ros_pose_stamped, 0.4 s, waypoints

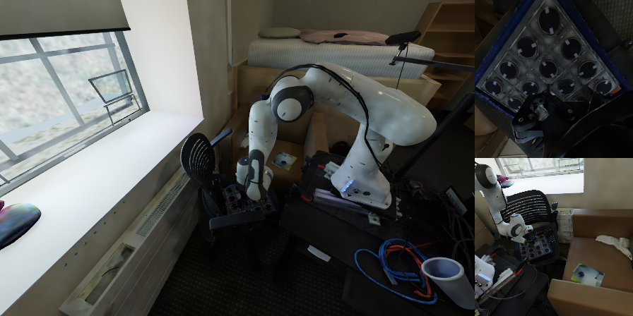R 423 163 -250, -3 -2 -100, -12 99 -2, 80. Camera 117 684 618, 44 -63 -65, -82 -57 0
pose: {position: {x: 0.4227, y: 0.1634, z: -0.2505}, orientation: {x: 0.060, y: -0.998, z: 0.009, w: 0.016}}
gripper: {position: 0.0796}

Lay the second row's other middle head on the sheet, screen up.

pose: {position: {x: 0.4218, y: 0.1627, z: -0.2515}, orientation: {x: 0.061, y: -0.998, z: 0.011, w: 0.015}}
gripper: {position: 0.0263}
